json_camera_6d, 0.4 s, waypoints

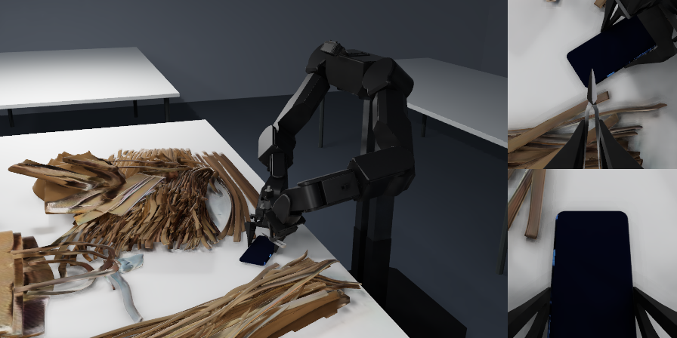R 27 239 1742, -21 95 -23, -93 -13 33, 82. L 60 192 1583, -29 68 67, 80 -21 56, 14. Camera 839, 0 -94 -34
{"right": {"position": [0.027, 0.239, 1.742], "rotation": [-0.289, -0.282, -0.915, -0.934, -0.125, 0.334], "gripper": 0.082}, "left": {"position": [0.060, 0.192, 1.583], "rotation": [-0.521, -0.701, 0.486, 0.803, -0.211, 0.557], "gripper": 0.014}}

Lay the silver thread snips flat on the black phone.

{"right": {"position": [0.027, 0.239, 1.742], "rotation": [-0.289, -0.282, -0.915, -0.934, -0.125, 0.334], "gripper": 0.097}, "left": {"position": [0.060, 0.192, 1.583], "rotation": [-0.522, -0.700, 0.488, 0.804, -0.212, 0.555], "gripper": 0.000}}
